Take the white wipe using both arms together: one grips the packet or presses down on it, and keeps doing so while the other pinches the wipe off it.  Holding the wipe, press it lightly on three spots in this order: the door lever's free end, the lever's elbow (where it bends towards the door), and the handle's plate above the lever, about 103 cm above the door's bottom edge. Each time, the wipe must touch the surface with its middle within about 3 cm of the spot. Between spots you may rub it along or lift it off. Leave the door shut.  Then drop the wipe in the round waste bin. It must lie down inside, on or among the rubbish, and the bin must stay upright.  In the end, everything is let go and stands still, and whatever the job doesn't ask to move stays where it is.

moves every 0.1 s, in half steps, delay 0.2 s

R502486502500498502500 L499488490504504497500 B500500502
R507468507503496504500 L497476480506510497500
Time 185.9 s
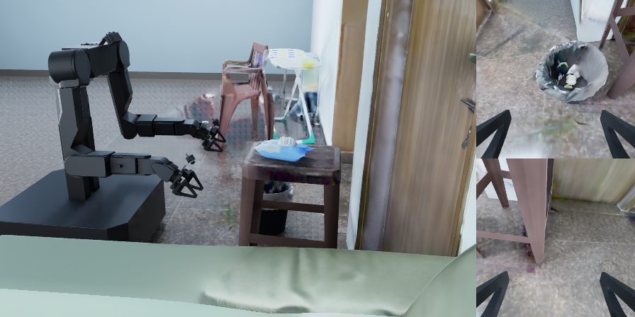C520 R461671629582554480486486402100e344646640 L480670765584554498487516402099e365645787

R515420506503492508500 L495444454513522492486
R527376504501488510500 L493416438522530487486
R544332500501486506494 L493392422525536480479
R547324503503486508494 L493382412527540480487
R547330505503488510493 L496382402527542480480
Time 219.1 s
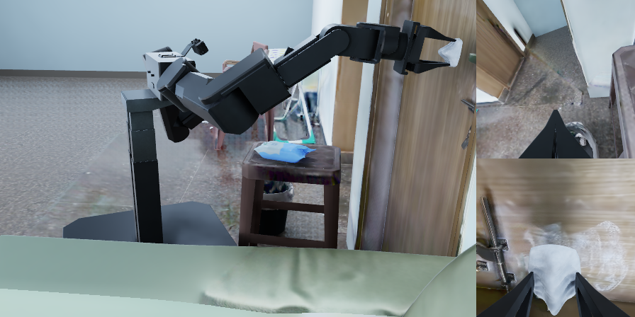C520 R606523476599510493510401497044e486545482 L533601720591538518502539408000e425626723

R519508494
R520506497
R519506500
R519508500
R515508501
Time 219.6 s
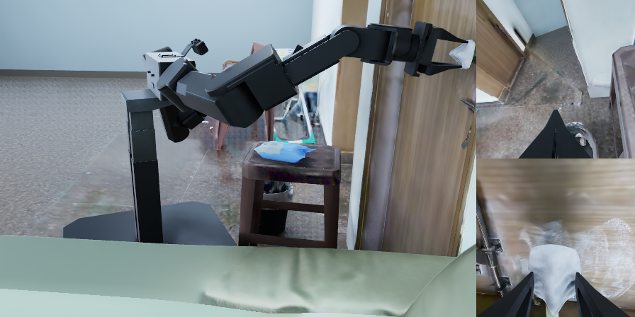C520 R610524474599511492511401497044e490542484 L533601720591538518502539408000e425626723

R510508501
R507508505
R508508503
R507508505
R507508505
R507508505
R507508505
R507508505
R507508505
R507508505
R507508505
R507508505
R493508508
R480508514
R465502509
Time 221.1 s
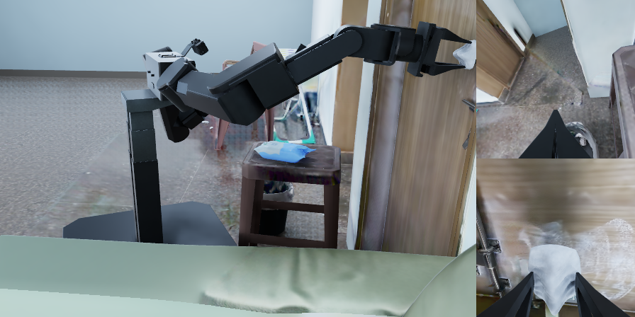C520 R611524473599511492511401497044e490542484 L533601720591538518502539408000e425626723

R453494500
R464488457501494496490
R481484429502490494490
R495490396505496498490
R498492387505498498490
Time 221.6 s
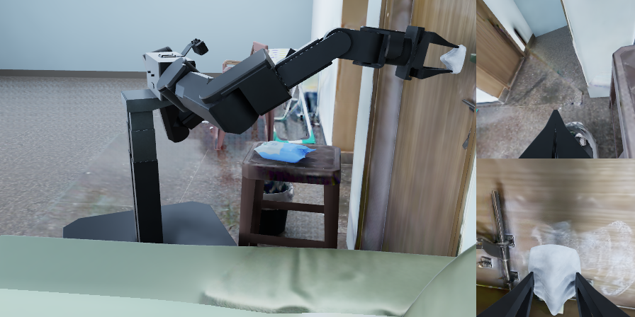C520 R605527473599514497514401501044e487545482 L533601720591538518502539408000e425626723

R512486424
R521490452504504499490
R522498480
R522502491
R517504493
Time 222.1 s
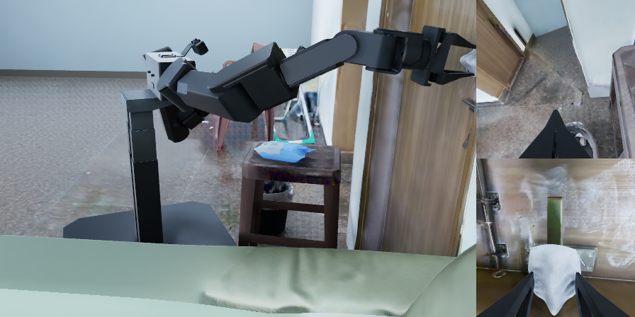C520 R607525455599511501511401499044e491540485 L533601720591538518502539408000e425626723

R517506493
R511504498
R510504497
R508504496
R508504496
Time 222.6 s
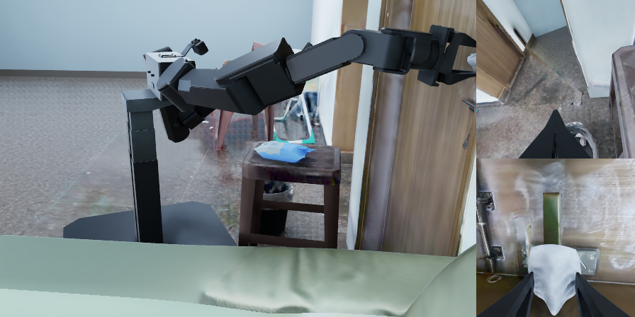C520 R609525454599511502511401497044e494537486 L533601720591538518502539408000e425626723

R491504501
R474504508
R465484515496508501490
R462464516499512497490
R487430525499520496490
R503406527498528493490
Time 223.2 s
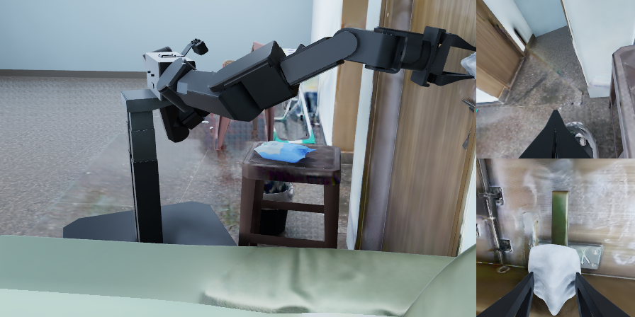C520 R605526454599515494515401498044e491539485 L533601720591538518502539408000e425626723

R541424523498516493490e547458528
R568448512498502493490e567448543
R566500481
R542518460504508506490
R522514463503508503490
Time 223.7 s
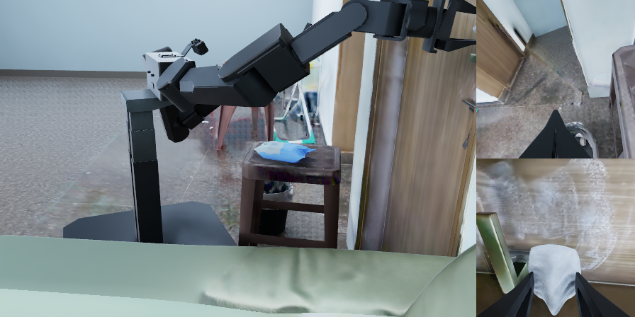C520 R613511458598510482510401498044e497534489 L533601720591538518502539408000e425626723

R517514472501506503490
R517506489
R517502493
R515502495
R514504497
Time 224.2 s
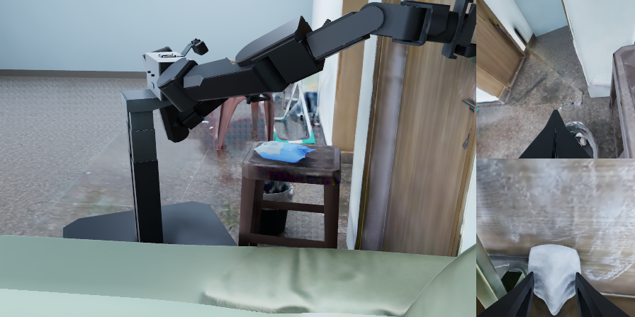C520 R619513453597511480511401496044e505528496 L533601720591538519503539408000e424626723

R513504494497506503490
R509504493497506503490
R507504492497506503490
R505504491497506501490
R487504500496506501490
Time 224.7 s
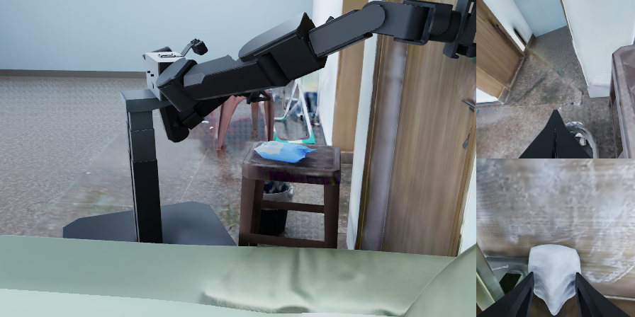C520 R619513453597512481511401494044e506526497 L533601720591538518502539408000e424626723

R468502506496504501490
R420498527
R383486541
R368468565499492491490
R363466578496490492490
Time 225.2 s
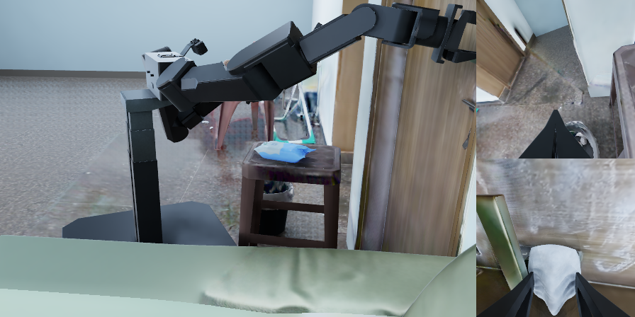C520 R612517454596516475515401495044e499533491 L532601720591538519503539408000e424626723

R392460569495490490490
R428462551496492488490
R470478525498496495490
R486482514498496495490
R490490498
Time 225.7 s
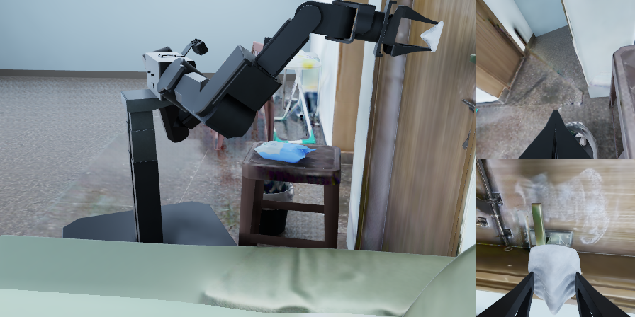C520 R589514464596514478514401496044e482550480 L533601720591538518502539408000e424626723

R491492497
R491492497
R491492497
R492494497
R497494497
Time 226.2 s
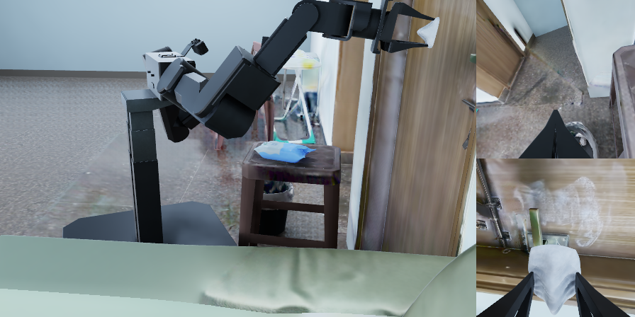C520 R588513465597513479513401497044e482550480 L533601720591538518502539408000e424626723

R498494499
R500496500
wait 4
B501504501
B500509501
B500514502
B500518503
B499520503
